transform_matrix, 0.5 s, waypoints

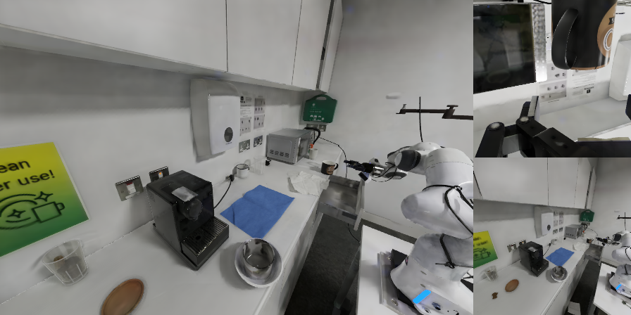R 641 336 95, -36 93 12, -93 -36 1, 88. Camera -706 290 544, 71 61 -36, 65 -76 0
matrix: -0.052 -0.932 -0.358 0.641 0.111 -0.361 0.926 0.336 -0.992 0.008 0.122 0.095; gripper: 0.088

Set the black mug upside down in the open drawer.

matrix: -0.052 -0.920 -0.387 0.636 0.127 -0.391 0.912 0.341 -0.991 -0.002 0.137 0.084
